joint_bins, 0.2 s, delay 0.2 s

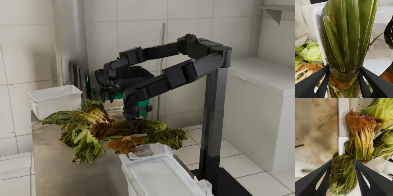R joints -76 23 81 -51 -5 68 8, 592 -161 126, 18 25 -95, 90 34 26, 57. L joints 89 -35 -115 43 -64 -1 76, 586 359 177, -7 -12 -99, 5 99 -12, 62. Camera 987 1685 833, -32 -88 -34, -94 34 0

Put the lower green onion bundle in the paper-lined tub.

128 128 128 128 128 128 128 144 128 128 128 128 128 128 128 61
